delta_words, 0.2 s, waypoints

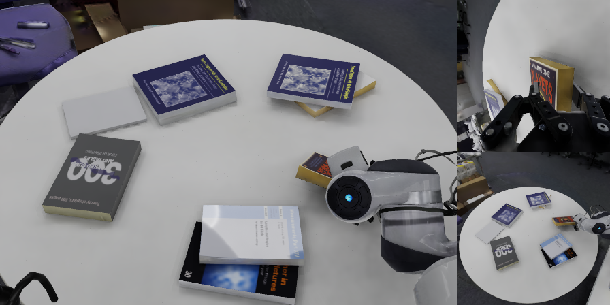R 305 857 749, 35 68 64, -37 73 -58, 51. Camera 922, 0 70 71, 100 0 0

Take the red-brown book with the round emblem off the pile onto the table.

R left 4 down 24 near 10 tipaway 1 ccw 1 tipright 2 open 6
